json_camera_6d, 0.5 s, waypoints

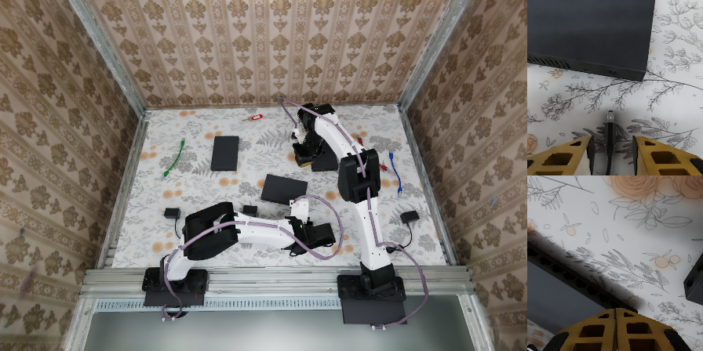R 141 -41 1069, -19 60 77, 93 -15 34, 0. L 111 152 987, 6 -23 97, 100 2 -6, 26. Camera 975, -3 -50 -86
{"right": {"position": [0.141, -0.041, 1.069], "rotation": [-0.320, -0.783, 0.534, 0.929, -0.149, 0.339], "gripper": 0.000}, "left": {"position": [0.111, 0.152, 0.987], "rotation": [0.006, -0.974, -0.228, 0.998, 0.020, -0.060], "gripper": 0.026}}

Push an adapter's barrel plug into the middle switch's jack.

{"right": {"position": [0.144, -0.038, 1.069], "rotation": [-0.294, -0.777, 0.557, 0.935, -0.113, 0.335], "gripper": 0.000}, "left": {"position": [0.107, 0.154, 0.992], "rotation": [0.011, -0.967, -0.254, 0.999, 0.022, -0.040], "gripper": 0.025}}
